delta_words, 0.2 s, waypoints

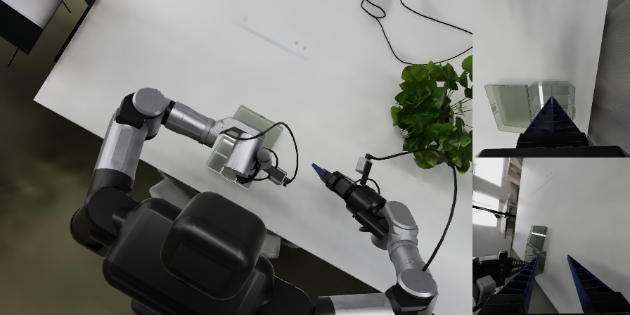R 241 1381 199, -50 56 67, 63 76 -16, 61. L 38 1411 197, 13 99 -7, -50 0 -87, 1. Camera 1491, -1 99 17, 100 1 0

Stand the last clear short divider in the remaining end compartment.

R up 1 near 1 open 1 L left 4 down 4 away 3 tipaway 0 close 1
